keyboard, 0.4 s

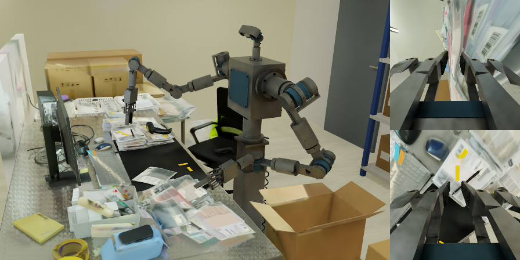R -403 718 2110, -15 99 7, 41 0 91, 26. L 13 809 1453, -81 23 -54, 11 96 25, 24. Camera 886, 0 34 94, 100 0 0

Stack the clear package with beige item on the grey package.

L> x24
